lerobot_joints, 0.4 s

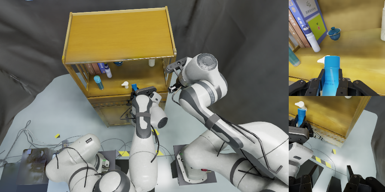R joints 31 -61 -11 -158 -10 113 3, 302 -206 278, 27 11 -96, 39 -92 0, 58. L joints 37 -58 -98 -148 19 157 -94, 416 15 94, 83 37 -42, 29 -93 -24, 29. Camera -138 -15 1081, 46 -2 -89, -8 -100 -2
{"right_j1.pos": 30.9, "right_j2.pos": -61.3, "right_j3.pos": -10.6, "right_j4.pos": -157.9, "right_j5.pos": -10.1, "right_j6.pos": 113.2, "right_j7.pos": 2.8, "right_grip.pos": 66, "left_j1.pos": 36.8, "left_j2.pos": -58.1, "left_j3.pos": -97.5, "left_j4.pos": -148.3, "left_j5.pos": 19.3, "left_j6.pos": 157.0, "left_j7.pos": -94.1, "left_grip.pos": 33}

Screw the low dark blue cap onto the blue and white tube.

{"right_j1.pos": 28.6, "right_j2.pos": -64.7, "right_j3.pos": -11.2, "right_j4.pos": -159.9, "right_j5.pos": -11.0, "right_j6.pos": 114.8, "right_j7.pos": 3.7, "right_grip.pos": 66, "left_j1.pos": 62.6, "left_j2.pos": -38.4, "left_j3.pos": -105.2, "left_j4.pos": -138.3, "left_j5.pos": 24.5, "left_j6.pos": 165.9, "left_j7.pos": -74.0, "left_grip.pos": 0}
